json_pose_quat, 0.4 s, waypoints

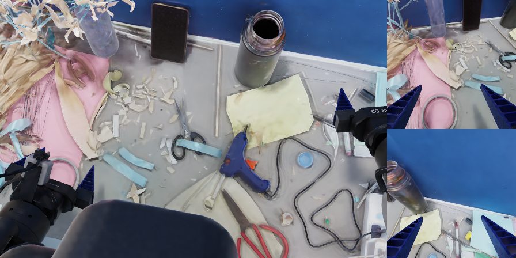R 447 -322 250, 80 20 -56, 25 -97 1, 103. L 245 216 115, 81 -13 -57, -17 -99 -1, 103. Camera 122 -60 1151, 22 4 -98, 18 -98 0
{"right": {"position": [0.447, -0.322, 0.250], "rotation": [0.055, -0.876, -0.114, -0.465], "gripper": 0.103}, "left": {"position": [0.245, 0.216, 0.115], "rotation": [0.033, 0.883, -0.077, 0.462], "gripper": 0.103}}

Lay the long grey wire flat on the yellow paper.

{"left": {"position": [0.253, 0.229, 0.108], "rotation": [0.027, 0.890, -0.066, 0.450], "gripper": 0.051}}
